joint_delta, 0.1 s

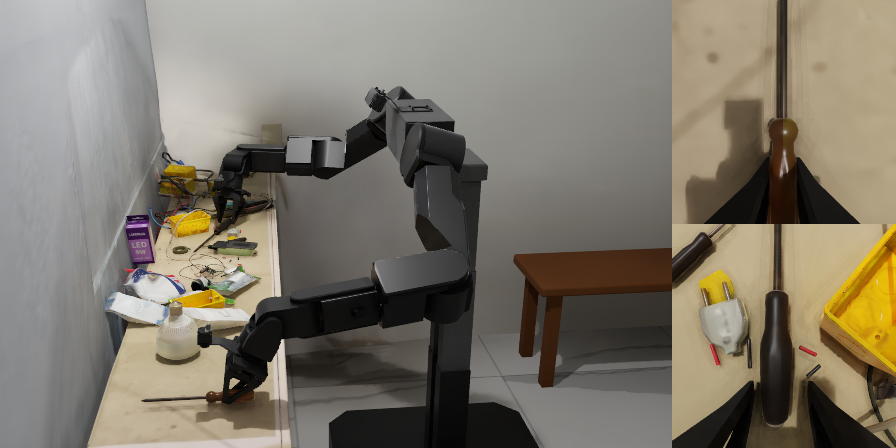R joints -42 47 26 -55 -50 77 61, 590 -385 23, 19 43 -88, 92 -39 1, 41. L joints 17 -63 -18 74 64 -6 -55, 557 554 19, 49 1 -87, 1 -100 -1, 19. Torso joints 66. Base. Camera 485 1768 787, -10 -93 -34, -99 10 0

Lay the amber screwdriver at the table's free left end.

R502499497500500500500501 L497500498499500500500481 B500500500
